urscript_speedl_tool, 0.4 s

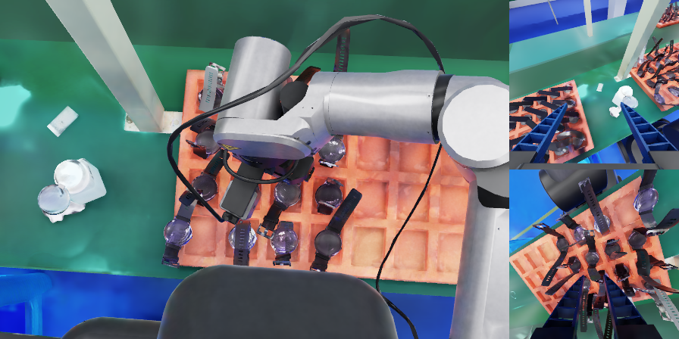R 36 1011 179, 12 98 -14, -87 17 47, 36. L -424 909 145, 33 60 73, 90 2 -43, 102. Camera 1142, 0 98 18, 100 0 0

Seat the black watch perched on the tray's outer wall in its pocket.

speedl(in_tool([0.134, 0.060, -0.043, -0.23, 0.13, -0.23]), a=5) # right
rq_move(146) # right
speedl(in_tool([0.000, 0.000, 0.000, 0.00, 0.00, 0.00]), a=5) # left
rq_move(0) # left
